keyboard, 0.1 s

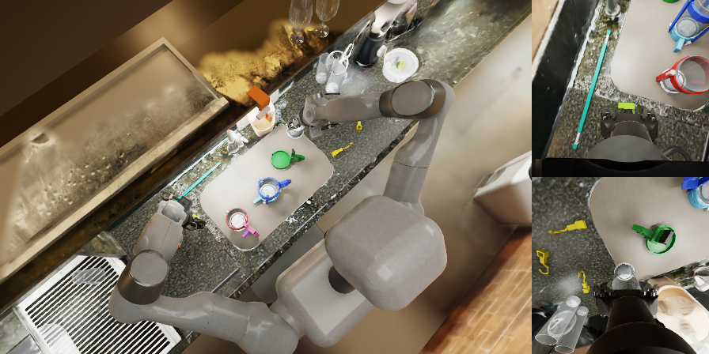R 142 1193 601, -10 94 33, -95 1 -31, 89. L -285 1251 196, 10 98 15, 86 0 -51, 69. Camera 1272, 0 96 29, 100 0 0

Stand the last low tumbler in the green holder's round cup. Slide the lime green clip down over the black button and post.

R> a1 f2 w1
